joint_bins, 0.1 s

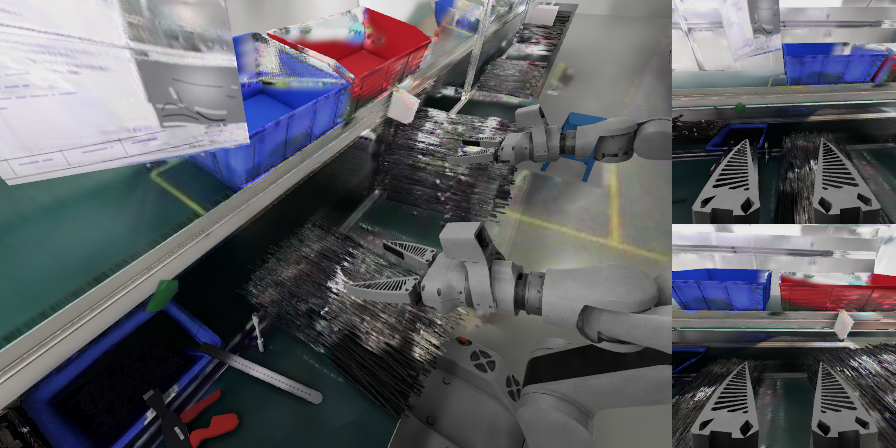R joints -127 4 8 -163 5 -16 7, 357 -262 384, 94 0 -35, 0 -100 1, 119. L joints 127 -3 -9 -164 -4 18 -7, 356 257 380, 93 -1 -37, -2 -100 -2, 119. Base. Camera 187 631 818, 42 -64 -64, -84 -55 0

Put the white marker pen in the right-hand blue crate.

128 128 128 128 128 128 128 252 128 128 128 128 128 128 128 252 131 125 128
